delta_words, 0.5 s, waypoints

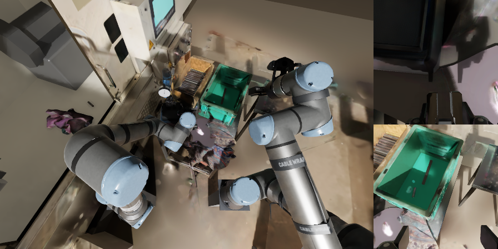R 332 585 454, 1 87 49, 100 0 -3, 87. L -4 962 462, -4 96 29, 99 1 11, 44. Camera 1017, 0 89 46, 100 0 0

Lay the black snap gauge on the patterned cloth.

R open 1 L right 7 down 29 away 6 cw 1 open 18
